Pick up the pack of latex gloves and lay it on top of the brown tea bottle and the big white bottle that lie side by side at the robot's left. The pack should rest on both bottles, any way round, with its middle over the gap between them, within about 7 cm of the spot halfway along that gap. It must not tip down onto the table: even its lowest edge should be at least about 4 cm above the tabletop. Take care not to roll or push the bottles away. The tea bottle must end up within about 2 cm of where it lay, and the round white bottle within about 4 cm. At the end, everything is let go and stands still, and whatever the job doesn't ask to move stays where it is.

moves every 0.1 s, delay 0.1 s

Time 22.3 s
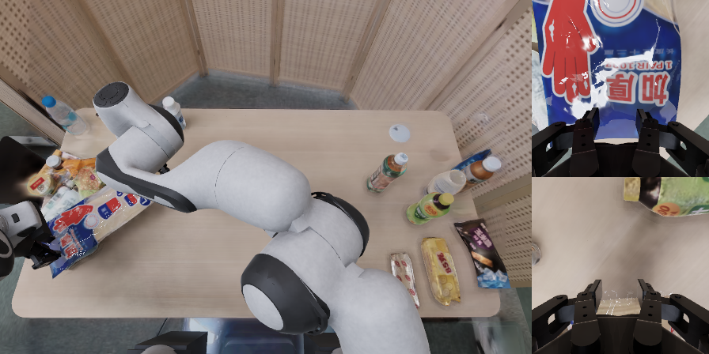C566 R427695340498600497562499421040e519604267 L363695284503600503558500419040e421558214

R482499483499510502500 L479501520500511499500
R481499483499511502500 L479501521500511499500
R480499484500510502500 L480501519500510498500
R478499484500510502500 L480501520499510498500
R477499483499511502500 L479501521500511498500
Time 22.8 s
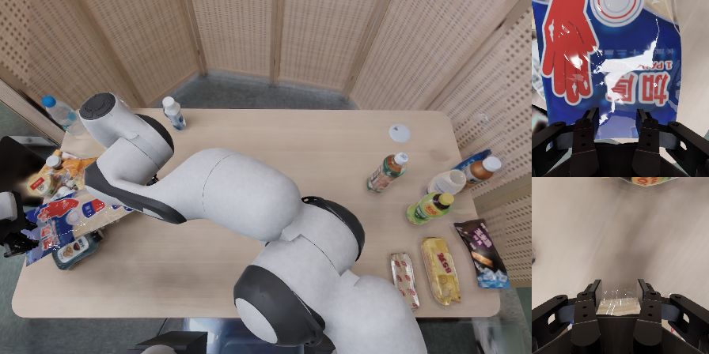C566 R423695334497600498547500412040e516603264 L350695291503600502543500410040e418561228

R476498484499511501500 L480501521500511498500
R472498485500510501500 L479502520499510498500
R470499487500510502500 L478501520499510498500
R469499487500509502500 L478502520499510498500
R467501490499507502500 L479505517500508497500
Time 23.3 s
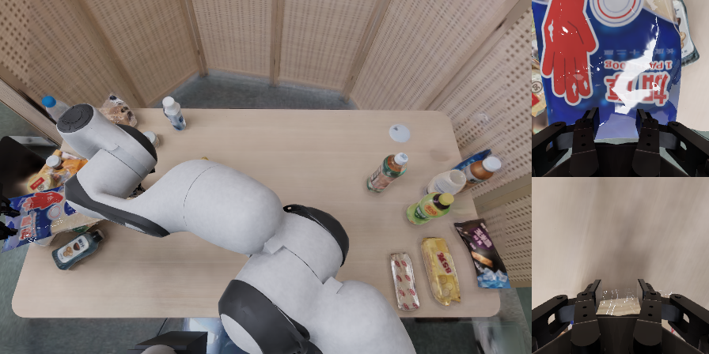C566 R413695328497600499528500404040e510606261 L333695299503600501524500403040e413568241

R467503493499505502500 L481508514500505498500
R469504495499504502500 L484508511500504498500
R474503496500503502500 L490507510500503498500
R481504497 L498509508500502497500
R486507497 L503512506499501497500
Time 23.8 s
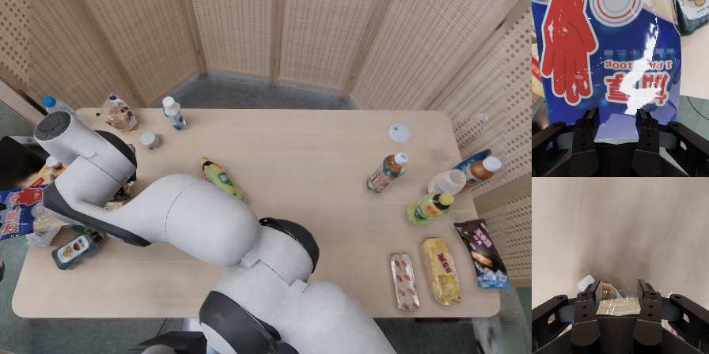C566 R403698326497600499520500402040e503616259 L320697304503600501516500401040e407575249

R489509496500501502500 L507514505
R489507497 L506511506
R488504496 L505509504
R488505497 L506509504500501498500
R489505497500501502500 L506510505
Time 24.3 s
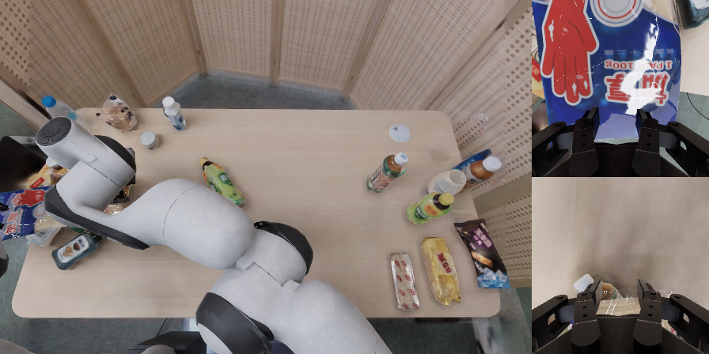C566 R401702325497600499519500402040e501620258 L319701304503600500515499401040e404578251

R489505497 L507510505
R490501497 L508507504
R490499497 L508504504
R491497497 L509502504
R492498497 L510503503
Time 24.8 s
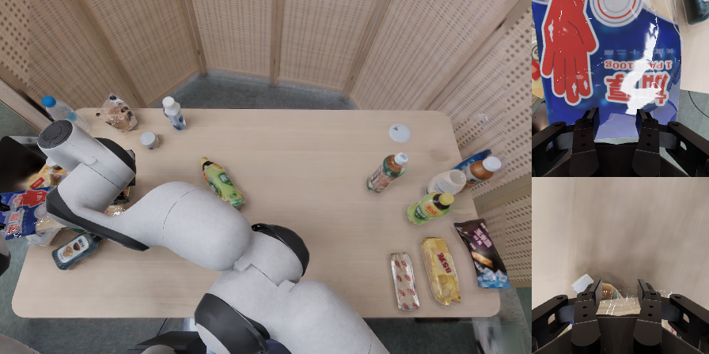C566 R400704325497600500519500402040e500623258 L318703305503600500515500401040e403579253

R492498497 L510503503
R492498497 L510503503
R492498496 L510503503
R492498496 L510503503
R495498497 L506503502
R499498498 L502502501
R505495500 L496500500
R511494501 L490498500
R512485502499500501540 L488488499500500500540
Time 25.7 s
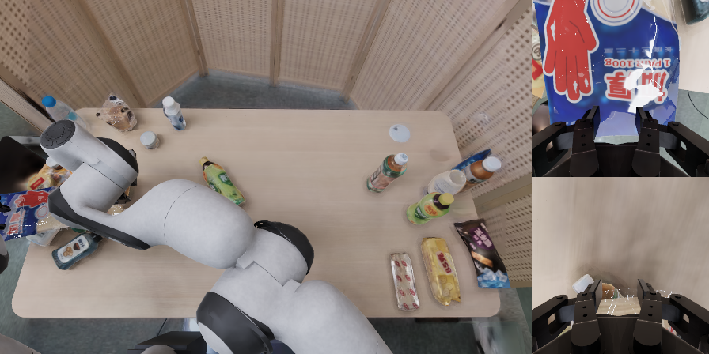C566 R401703326496600500518501402040e502619259 L317703304505600500514499401040e403579252

R509478501499500501540 L491480499500500500540
R505466499499500500540 L495466499500501499540
R505459498499500499533 L496459499499500499532
R504455499499499500525 L497455498499500500523
R503454500499499500516 L499456499499500500514
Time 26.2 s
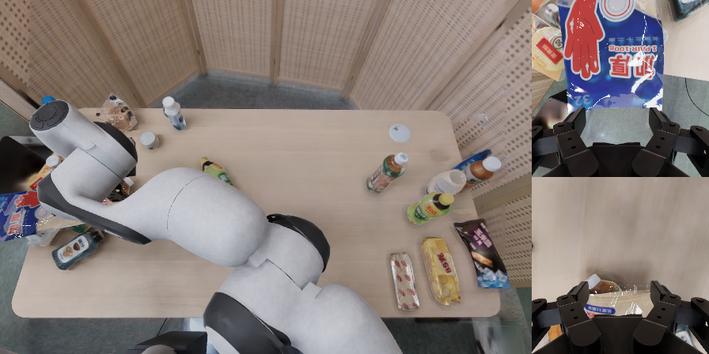C566 R405687327496600500518501402073e506609258 L312688304505600501514501401075e403576248

R502474499499500500507 L501475500499500500505
R500493499 L500494500
R498506499 L500507500
R498503500 L500505501
R499498500
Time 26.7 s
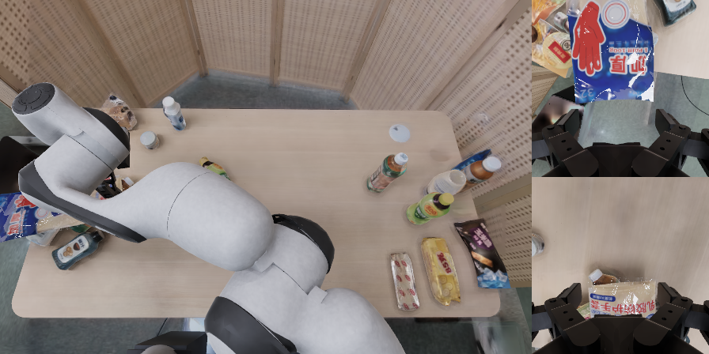C566 R406679327496600499518500402085e506606258 L312679303505600501513500401085e405573245

hold
hold
hold
hold
hold
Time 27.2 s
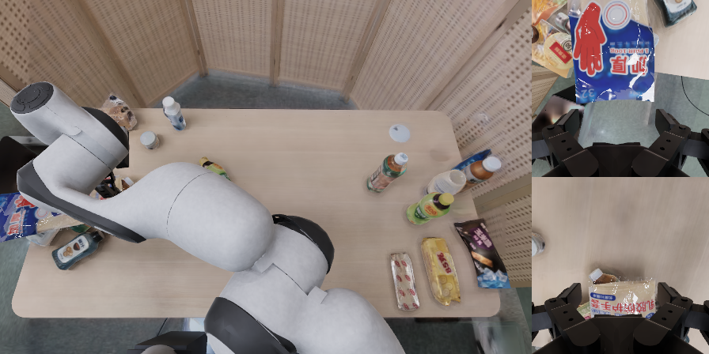C566 R406678326496600499518500402085e506606257 L312679304505600501514500401085e405573245

hold
hold
hold
hold
hold
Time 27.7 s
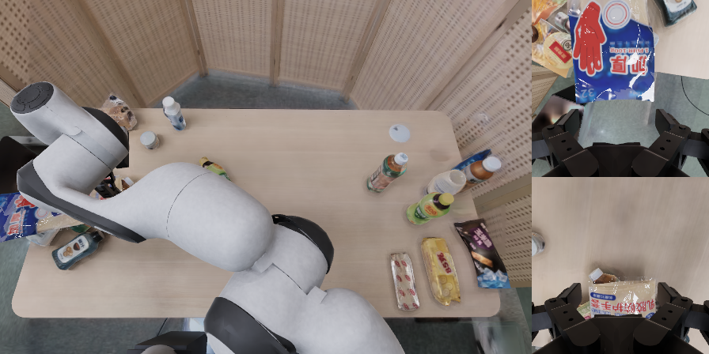C566 R406679326495600499518500402085e506606257 L312679304505600500514500401085e405573245

hold
hold
hold
hold
hold
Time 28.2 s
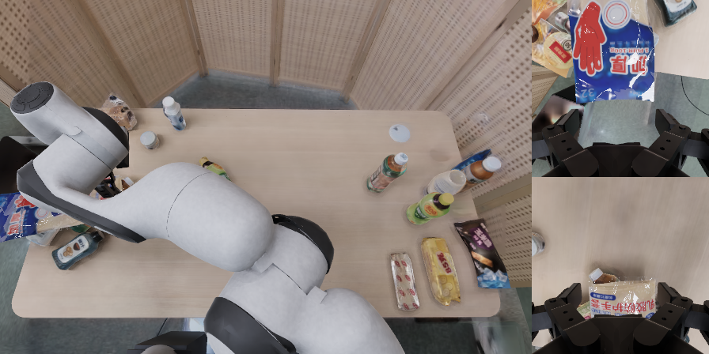C566 R406679326496600499518500402085e506606257 L312679304505600500514500401085e405573245

done
